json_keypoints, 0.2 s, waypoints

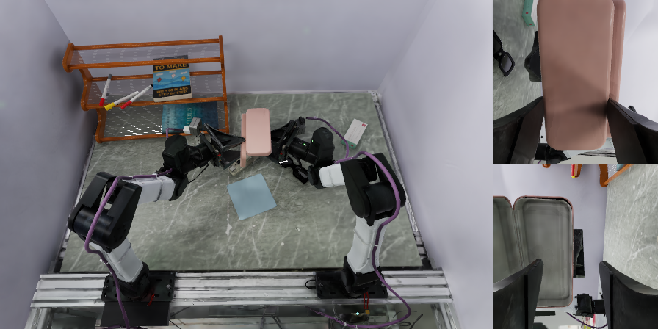R 401 -53 171, 50 86 -3, -1 -3 -100, 59. L 363 15 206, 55 -83 -4, 1 -4 100, 70. Camera -135 4 952, 50 -1 -86, -1 -100 1
{"right": {"points": [340.8, -156.6, 174.3, 401.4, -51.8, 210.5, 400.8, -54.0, 131.4]}, "left": {"points": [296.4, 114.9, 210.9, 363.5, 13.4, 251.0, 362.4, 16.9, 161.6]}}

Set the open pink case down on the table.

{"right": {"points": [333.9, -153.3, 172.9, 394.9, -49.5, 210.9, 393.6, -49.6, 132.7]}, "left": {"points": [291.8, 118.5, 204.1, 358.7, 18.6, 227.4, 357.8, 18.5, 179.1]}}
